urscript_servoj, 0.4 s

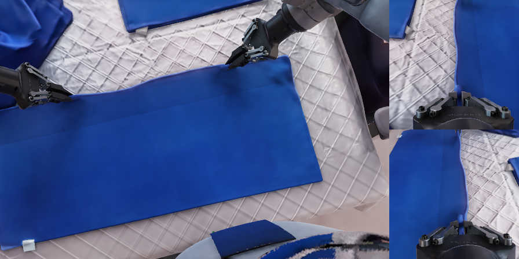R joints -9 40 -38 81 30 -15 -63, 449 -111 40, -10 68 -73, 99 -3 -15, 9. L joints -19 -35 79 -69 -46 -2 67, 465 236 38, -13 -61 -78, -99 1 16, 9. Camera 122 50 939, 23 -6 -97, -25 -97 0
servoj([-0.1607, 0.7032, -0.6680, 1.4056, 0.5214, -0.2701, -1.1065]) # right
rq_move(232) # right
servoj([-0.3402, -0.6104, 1.3743, -1.1962, -0.7990, -0.0413, 1.1635]) # left
rq_move(232) # left

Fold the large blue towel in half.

servoj([-0.2556, 0.4776, -0.6133, 1.7838, 0.4513, -0.2155, -0.8223]) # right
rq_move(255) # right
servoj([-0.4061, -0.3206, 1.3564, -1.6071, -0.6226, -0.0746, 0.8852]) # left
rq_move(255) # left
